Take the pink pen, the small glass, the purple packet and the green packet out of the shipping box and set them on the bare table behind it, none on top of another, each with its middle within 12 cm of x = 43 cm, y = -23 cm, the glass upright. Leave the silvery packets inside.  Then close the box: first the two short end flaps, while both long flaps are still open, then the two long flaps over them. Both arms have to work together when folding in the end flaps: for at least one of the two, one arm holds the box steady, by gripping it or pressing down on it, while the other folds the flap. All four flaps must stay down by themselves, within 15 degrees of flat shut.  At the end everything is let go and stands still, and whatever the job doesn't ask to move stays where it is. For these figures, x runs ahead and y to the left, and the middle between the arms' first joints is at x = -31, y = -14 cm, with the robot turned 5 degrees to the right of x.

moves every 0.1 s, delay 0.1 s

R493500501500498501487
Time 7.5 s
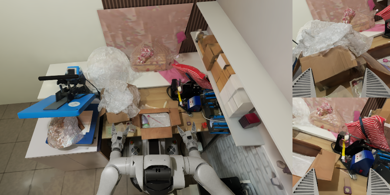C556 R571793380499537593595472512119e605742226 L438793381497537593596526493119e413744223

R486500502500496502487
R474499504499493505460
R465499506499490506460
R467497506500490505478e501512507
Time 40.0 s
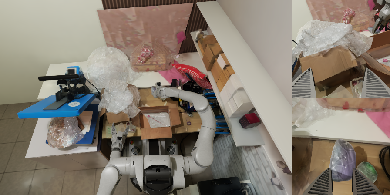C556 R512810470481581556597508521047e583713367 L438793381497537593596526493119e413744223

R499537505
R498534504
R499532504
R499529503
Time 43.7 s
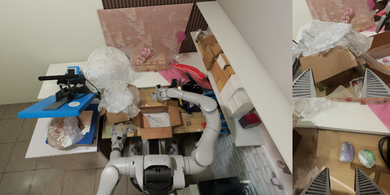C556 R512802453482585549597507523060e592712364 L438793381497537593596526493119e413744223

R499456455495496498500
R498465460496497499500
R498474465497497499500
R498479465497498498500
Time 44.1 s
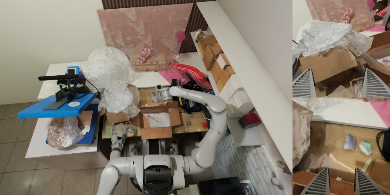C556 R512789436482588543596507526060e598702360 L438793381497537593596526493119e413744223

R498485477
R497495477499498499500e502479494
R496502469498498499500e502478493
R493500464498498498500
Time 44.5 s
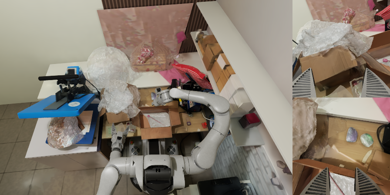C556 R512787425483590540596505528060e600697358 L438793381497537593596526493119e413744223

R495500477
R498511480498499499500
R498521476498499498500e496490499
R497527472498499497500e493489501
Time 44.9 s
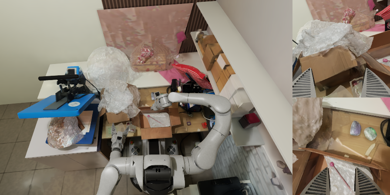C556 R511790416485591537596504529060e600694357 L438793381497537593596526493119e413744223

R494512482
R495516483
R497525480499500499500e492498504
R497531477498499498500e488499506
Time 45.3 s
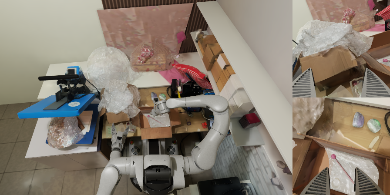C556 R510799408486592536596503529060e598692358 L438793381497537593596526493119e413744223

R495517485
R496515487499499499500
R498518486
R499519486499500498500e488497505
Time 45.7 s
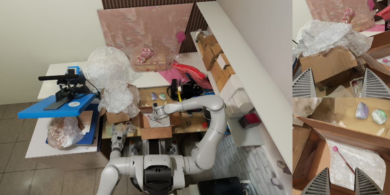C556 R508807402487593535595502530060e595692360 L438793381497537593596526493119e413744223

R499515488e487493504
R497509491
R498507492
R499505494
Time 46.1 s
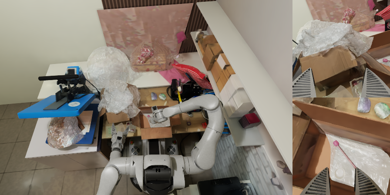C556 R508812399489593535595500530060e591692361 L438793381497537593596526493119e413744223

R500505494499499499500e492493501
R500505495e491492501
R499502497
R499503497
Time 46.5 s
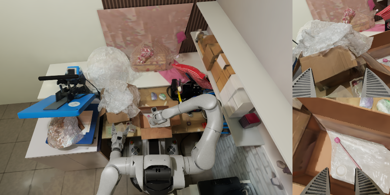C556 R508815397489593534595500531060e589691362 L438793381497537593596526493119e413744223

R500504495
R500505494
R500504495e494496501
R500502497e494495501
